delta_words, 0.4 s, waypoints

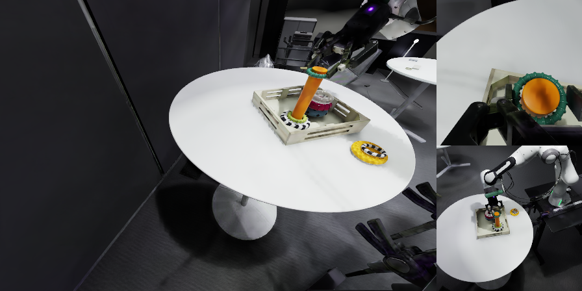R 286 156 449, -64 71 -30, -42 0 91, 64. Camera 350, 1 72 69, 100 -1 0

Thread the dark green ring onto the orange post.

R left 1 down 21 away 1 tipaway 0 close 40
